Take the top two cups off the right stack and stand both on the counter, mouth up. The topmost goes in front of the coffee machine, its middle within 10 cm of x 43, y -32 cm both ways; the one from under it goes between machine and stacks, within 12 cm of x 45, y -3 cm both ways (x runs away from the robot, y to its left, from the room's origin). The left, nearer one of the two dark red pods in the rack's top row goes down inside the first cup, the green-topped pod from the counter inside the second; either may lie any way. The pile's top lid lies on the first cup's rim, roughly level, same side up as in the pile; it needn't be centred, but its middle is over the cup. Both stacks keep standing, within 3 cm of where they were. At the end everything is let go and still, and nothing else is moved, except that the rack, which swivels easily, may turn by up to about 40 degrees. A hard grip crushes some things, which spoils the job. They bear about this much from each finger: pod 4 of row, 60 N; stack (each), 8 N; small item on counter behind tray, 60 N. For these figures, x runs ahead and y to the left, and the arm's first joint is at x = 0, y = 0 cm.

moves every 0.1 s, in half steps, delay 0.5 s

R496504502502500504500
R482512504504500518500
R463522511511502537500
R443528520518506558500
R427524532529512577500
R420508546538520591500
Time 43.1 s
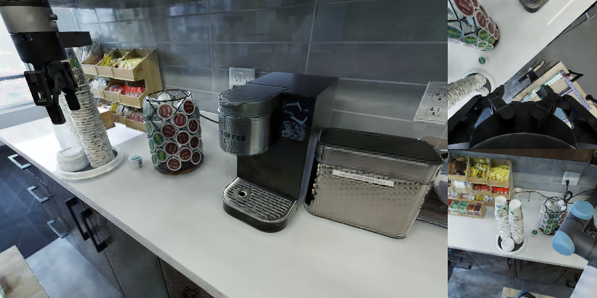C529 R414540363500600501523501403085

R425488561547528597500
R441462572554536598500
R465444578556544593500
R491432575556548582500
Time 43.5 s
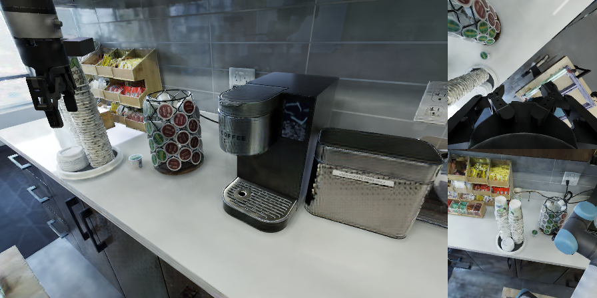C529 R410542364487599504522507403085

R509432566549546568500
R519444551536538549500
R518460534523526531500
R514476520513516518500
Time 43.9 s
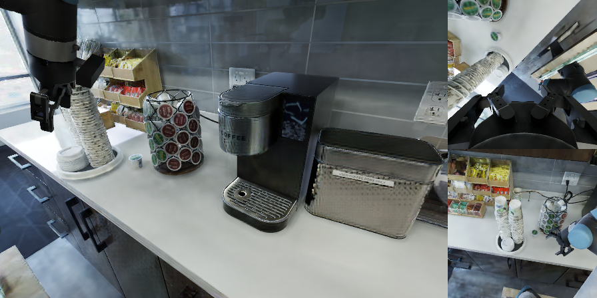C529 R400542371452584524505530405085

R509488509507508510500
R504494505503504505500
hold
hold
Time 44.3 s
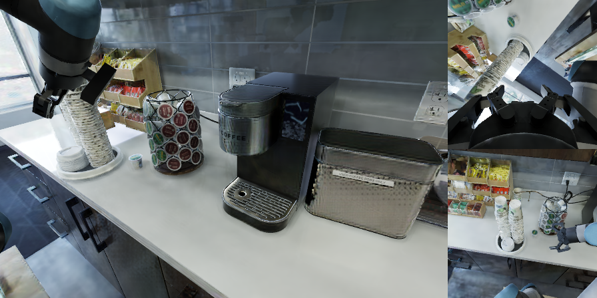C529 R400534379437560549477547414085

R498500505501502502500
R492496515503506505500
R479492532507510510500
R464486552512516516500
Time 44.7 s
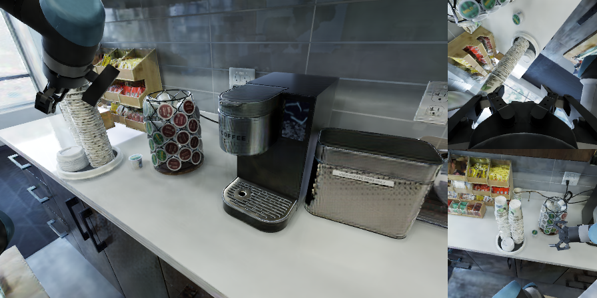C529 R401532381436554555471549418085

R451480569515524524500
R438472586521530530500
R432466596521536536500
R426460603525540544500
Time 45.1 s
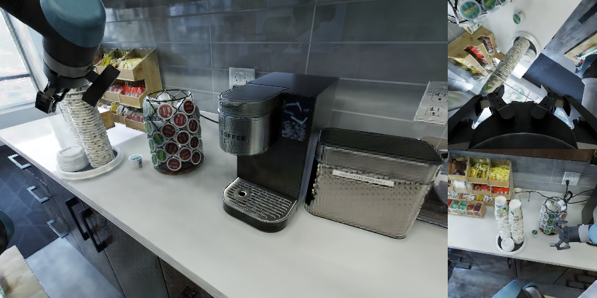C529 R401532382436553556469549418085

R426456603525542550500
R429454599528544555500
R434452590528546560500
R442454580527546563500
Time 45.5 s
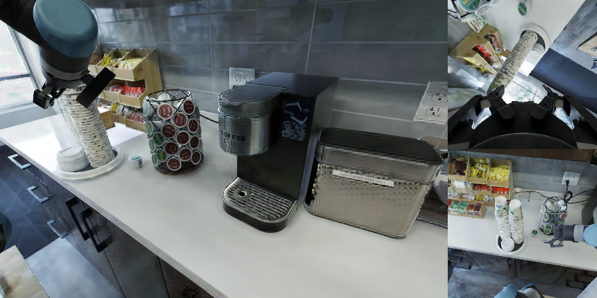C529 R395529391438542567455551426085

R450458567526546565500
R461464553526544565500
R470472540524542566500
R477480526522540562500
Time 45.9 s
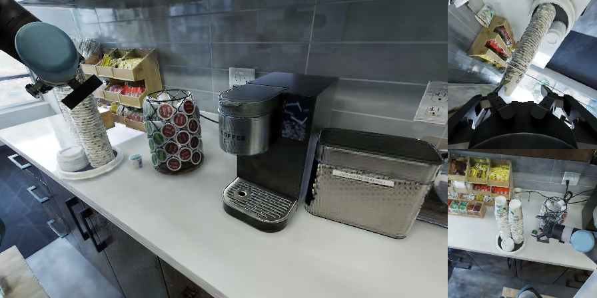C529 R388524402444524579435547440085

R485488516521536559500
R492494506520532552500
R496500500517526545500
R498502496512520536500
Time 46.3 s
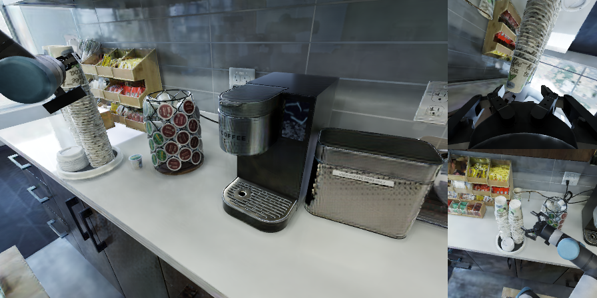C529 R382518411457501590415533459085

R497504495510514526500
R496504495506508517500
R497504497504504509500
R495502498
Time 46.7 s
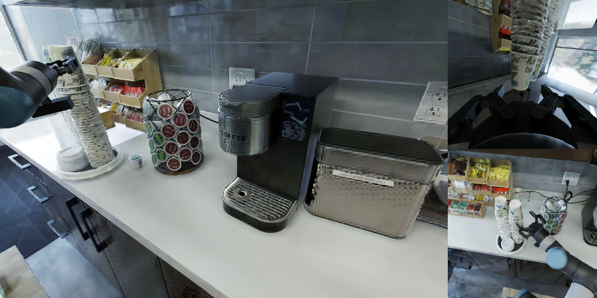C529 R380516414474484595404513476085

R495502498
R495502498
R496502500
hold
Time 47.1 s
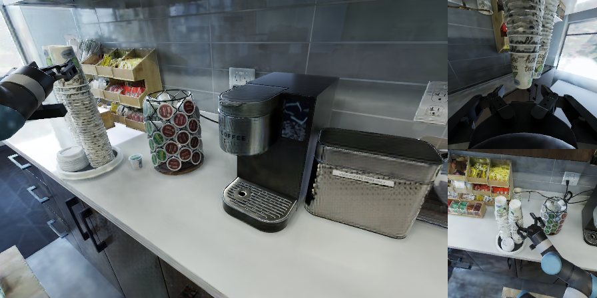C529 R381516413484477596401501484085

hold
hold
hold
hold
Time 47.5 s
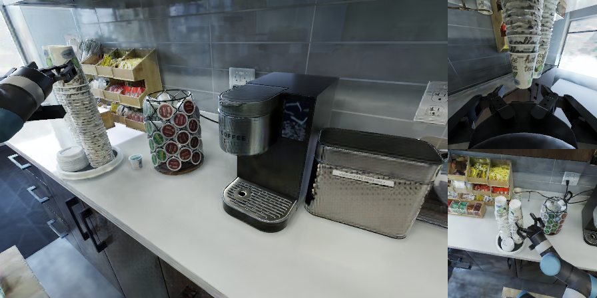C529 R381516413485476596401500484085

R499498512
R498496523
R496494535
R496492539
R495492542
R494490545
R493490547
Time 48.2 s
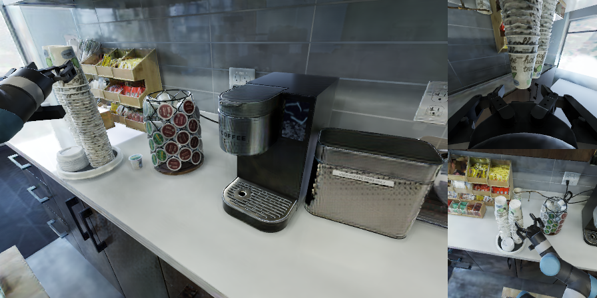C529 R380517414484476596401500484085

R493490543
R495490542
R494490540
R496490539
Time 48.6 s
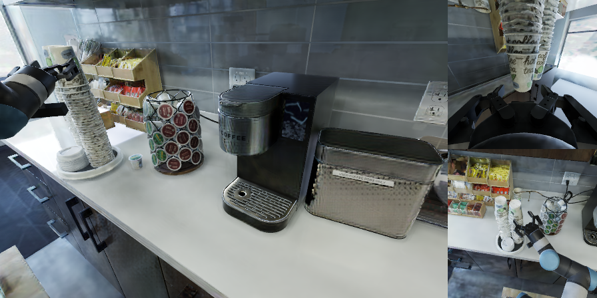C529 R379516418484476596401500484085

R495492537
R496492535
R496492530
R497492528
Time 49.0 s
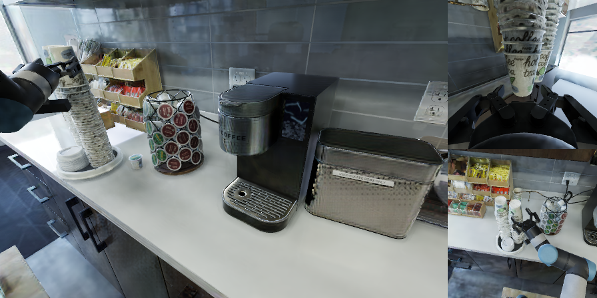C529 R378515423484476596401500484085

R498492525
R498492523
R498494521
R498494519
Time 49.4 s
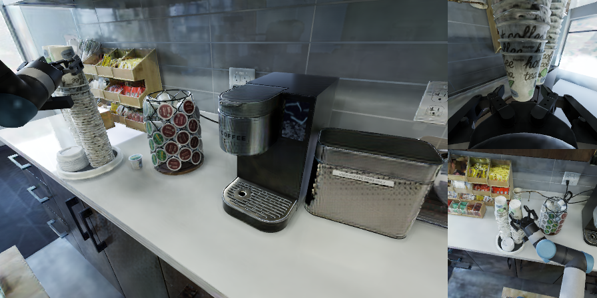C529 R378514428484476596401500484085

R499494518
R499494516
R500494515
R500496513
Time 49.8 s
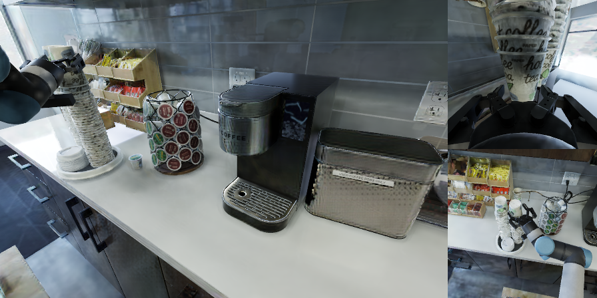C529 R377513431484476596401500484085

R501496511
R500496509
R500496509
R500496509
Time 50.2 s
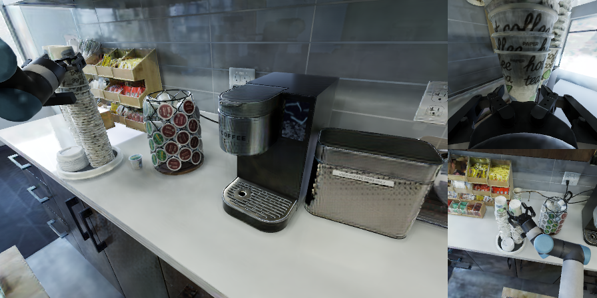C529 R377513433484476596401500484085

R500496509
R502496508
R502496508
R501496506
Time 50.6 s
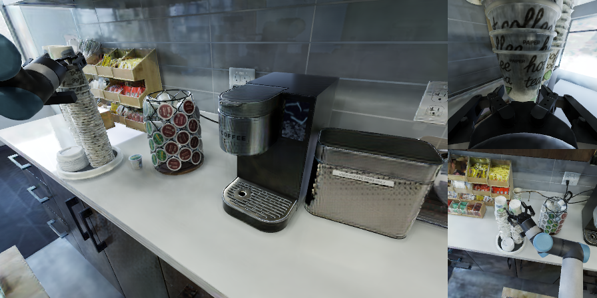C529 R377513434484476596401500484085

R501496506
R500496509
R500498509
R502498508
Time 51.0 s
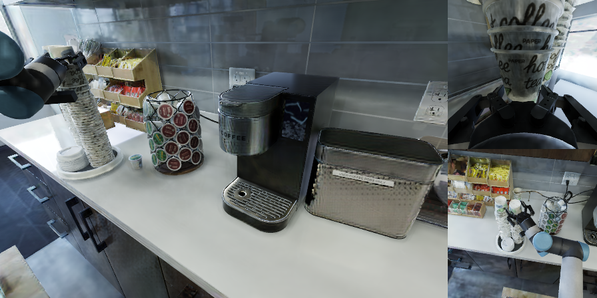C529 R377512435484476596401500484085

R501498506
R501498506
R502496504
R502498504
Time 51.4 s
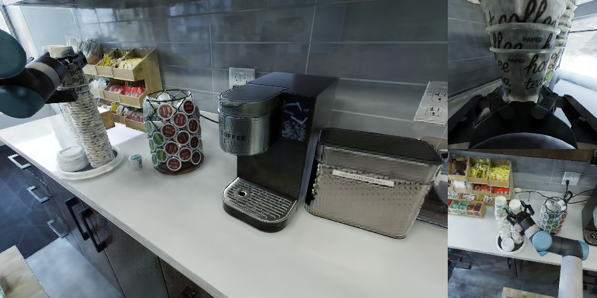C529 R376512436484476596401500484085

hold
hold
hold
hold
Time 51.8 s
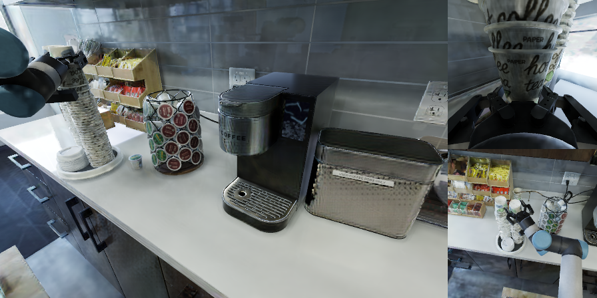C529 R376512436484476596401500484085

hold
R498500496
R499500494
R499500494500500500476
R499500494500500500476
R500502496498500501476
hold
R499502498498500501489
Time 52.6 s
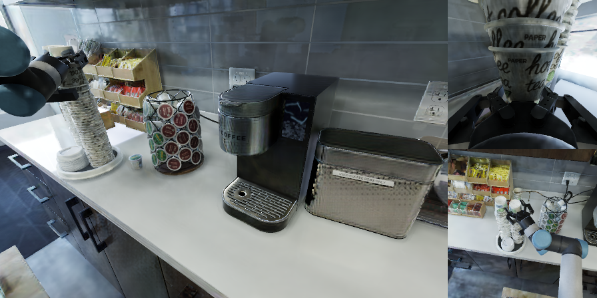C529 R377512437484476596401500484085

R499500498
R500486500
R500474500
R500462500
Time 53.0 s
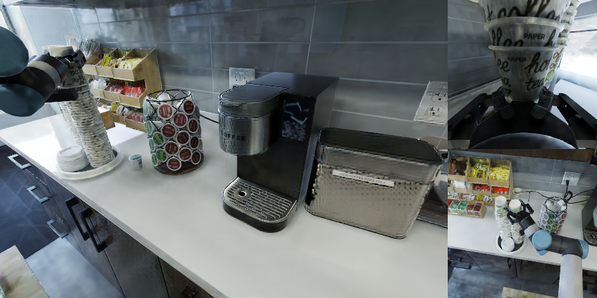C529 R377512436484476596401500484067

R500458500
R500454500
R500452500
R501450502
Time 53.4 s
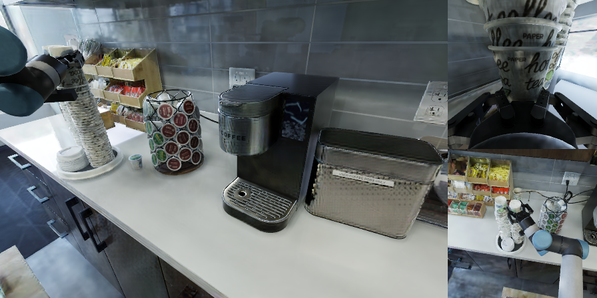C529 R376512436485477596401500484061

R501450502
R501450502
R501450502
R501450502
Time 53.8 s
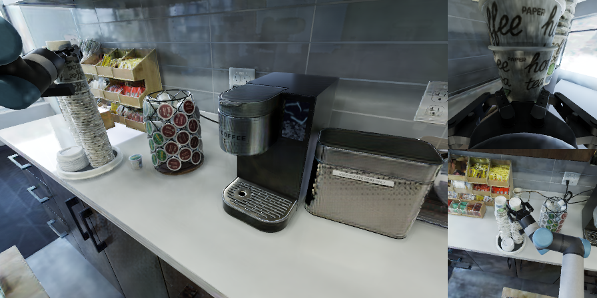C529 R376507436485477596401499484061

R501452502
R501452502
R501450502
R502450504
